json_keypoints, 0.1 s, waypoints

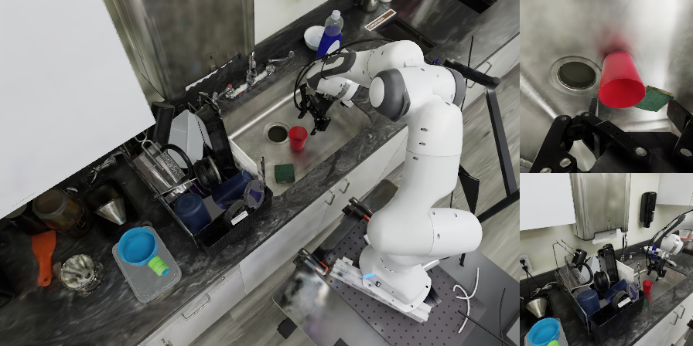R 539 -251 127, 9 45 -89, -95 30 5, 88. Camera 69 466 1367, 32 -32 -89, -70 -71 0
{"arm": {"points": [528.0, -304.5, 233.5, 590.4, -266.6, 123.9, 487.3, -234.6, 129.7]}}

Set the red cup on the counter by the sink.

{"arm": {"points": [534.3, -321.5, 229.3, 598.0, -272.2, 125.3, 491.8, -253.2, 125.2]}}
